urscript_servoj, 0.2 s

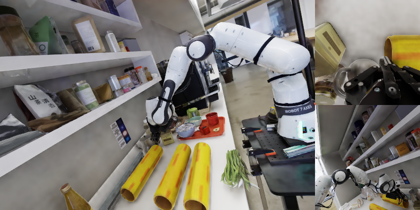R joints -5 47 -1 -97 -1 161 1, 745 -81 83, 31 -4 -95, 11 99 -1, 0. Camera 239 763 543, 41 -89 -20, -87 -32 -37
servoj([-0.0899, 0.8119, -0.0242, -1.6867, -0.0114, 2.8115, 0.0157])
rq_move(254)

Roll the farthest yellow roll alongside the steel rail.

servoj([-0.1256, 0.8344, -0.0037, -1.6534, -0.0048, 2.8028, -0.0151])
